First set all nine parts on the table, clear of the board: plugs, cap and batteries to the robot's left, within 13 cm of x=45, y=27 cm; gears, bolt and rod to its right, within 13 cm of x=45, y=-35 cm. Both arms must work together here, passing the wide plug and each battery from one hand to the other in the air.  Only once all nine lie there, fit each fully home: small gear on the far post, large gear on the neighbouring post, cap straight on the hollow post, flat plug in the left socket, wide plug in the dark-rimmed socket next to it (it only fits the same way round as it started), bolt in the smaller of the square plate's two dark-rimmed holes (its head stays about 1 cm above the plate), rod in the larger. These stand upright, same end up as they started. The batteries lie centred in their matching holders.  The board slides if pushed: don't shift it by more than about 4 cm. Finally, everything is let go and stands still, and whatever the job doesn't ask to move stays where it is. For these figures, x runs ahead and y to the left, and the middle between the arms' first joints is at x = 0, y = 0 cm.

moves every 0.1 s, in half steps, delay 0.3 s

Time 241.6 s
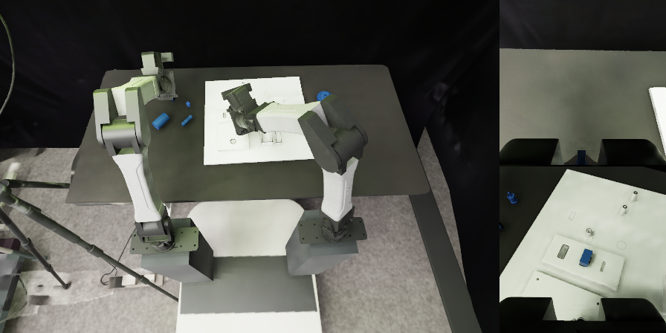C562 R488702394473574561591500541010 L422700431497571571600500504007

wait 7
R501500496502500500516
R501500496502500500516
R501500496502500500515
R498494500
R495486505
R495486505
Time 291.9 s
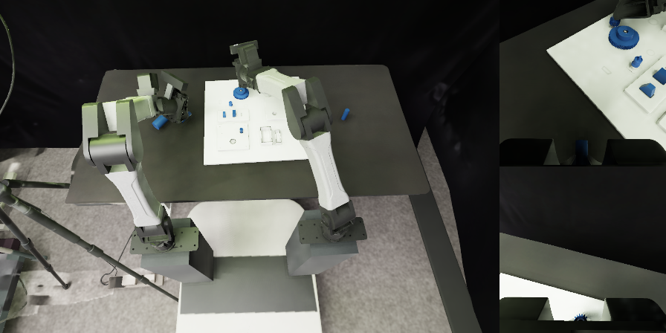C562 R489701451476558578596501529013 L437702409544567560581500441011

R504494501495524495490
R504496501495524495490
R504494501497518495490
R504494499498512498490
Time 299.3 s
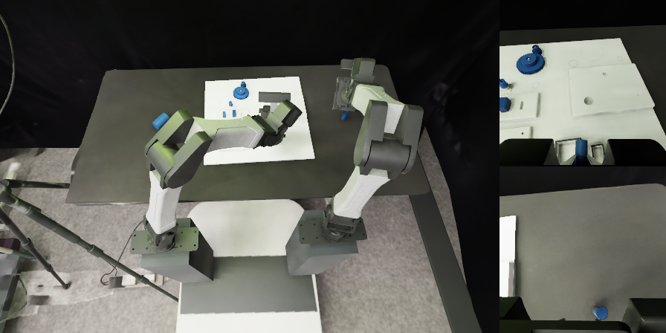C562 R578692409509575566599499488035 L516695391501558582600499499011

R507500497506496501500 L504506499502490500490
R504504501506496501500 L504510503502492500490
R509500507510498501500 L506512503502494500490
R512496514512500500500 L510508501
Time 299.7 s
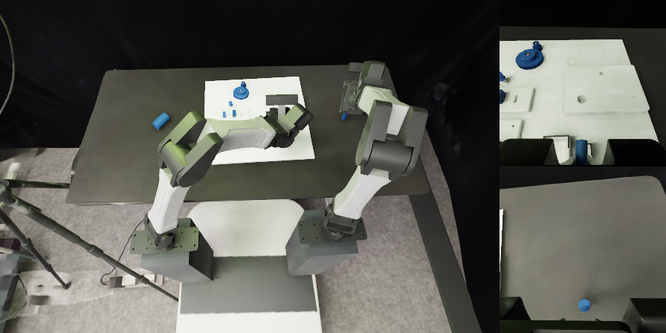C562 R581694406509576564599499488035 L519696389498557582600499503011

R512496516512500500500 L514502502
R512498516510500499500 L516500502
R510500516510498499500 L518500505
R508500515510498499500 L515496506505498497490
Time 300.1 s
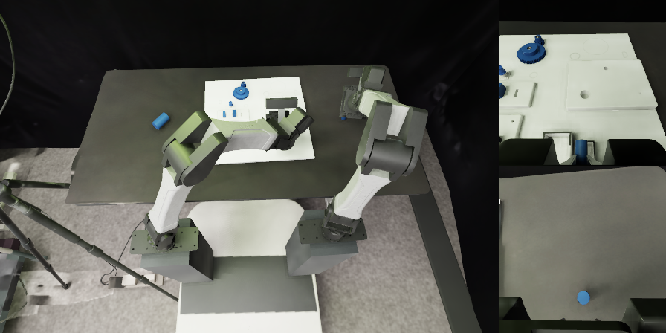C562 R582697404508577564599499488035 L519700389496558581600501504011

R506498515508498501500 L513490508505498495490
R504496515508500501500 L513486508505498495490
R504494517508500501500 L513486508505498495490
R506494517508500501500 L511486508505498495490
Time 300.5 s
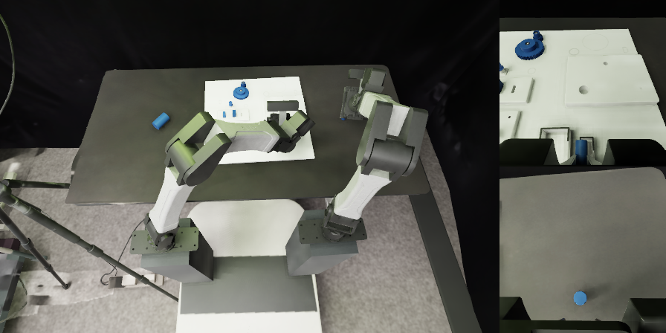C562 R583697404509576565599499488035 L519702388495558581600502504011

R504496515508500501500 L511488508505498497490
R504496513 L511488508505498497490
R503498508 L509488505
R499502504 L506492503
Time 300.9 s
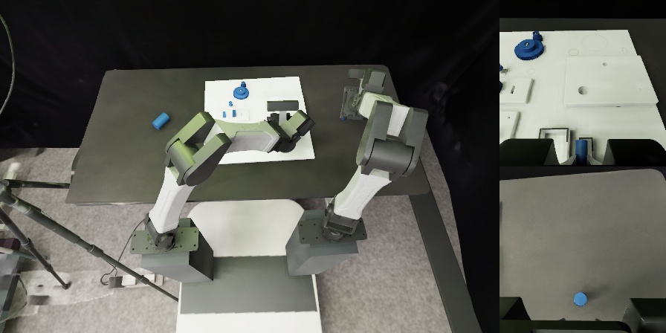C562 R583697405508575566599499488035 L520702389496558581600501504011

L502496500
hold
hold
hold
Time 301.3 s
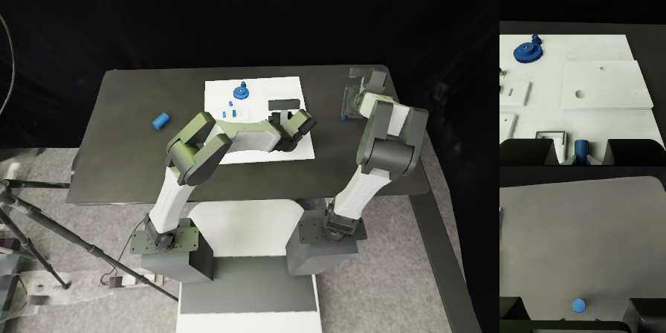C562 R583696407508573568599499489035 L521700389496557582600500505011

R499508510 L500504500
R499512518 L500508500
R498514526498500502500 L500510500
R498508528 L500516498
R501494533 L498520498498500500490
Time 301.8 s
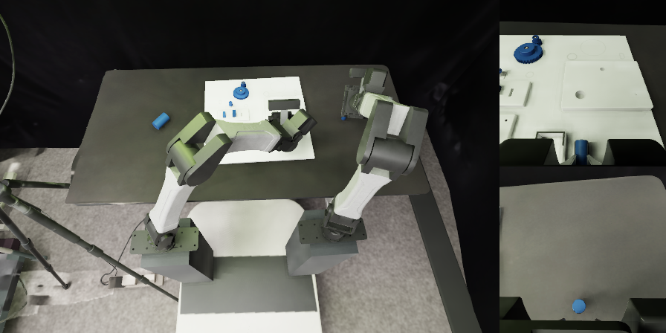C562 R583698407508574567599500489035 L521700390496556583600500505011

R502484529506500499500 L498520498
R500486528508500497500 L495518495494500501490
R500490528508500497500 L493518495490500501490
R500490526506500499500 L493516495490500503490
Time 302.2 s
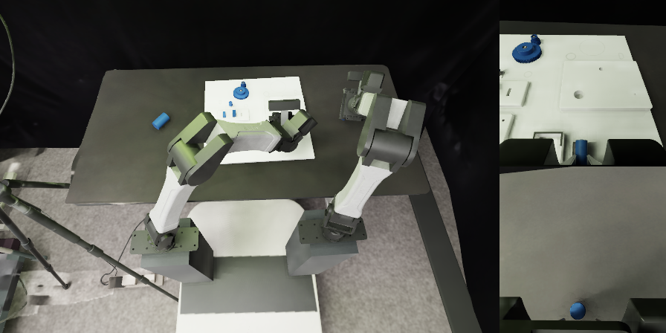C562 R584703408507576564599500488035 L522701390496556583600499505011

R499490522 L493518495486500502490
R497486518 L493520495482500501490
R497480520506500499500 L491522495478502501490
R497480520506500499500 L489524494475502503490
